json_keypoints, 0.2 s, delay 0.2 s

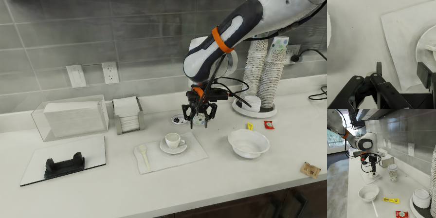R 617 11 99, -8 7 -99, 61 79 0, 57. Camera 219 508 527, 69 -54 -48, -64 -77 -5
{"arm": {"points": [627.0, 3.0, 218.0, 593.6, -19.5, 98.6, 640.7, 41.8, 98.9]}}

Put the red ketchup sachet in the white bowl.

{"arm": {"points": [557.5, -130.3, 225.0, 526.0, -151.3, 104.7, 581.3, -97.1, 105.7]}}
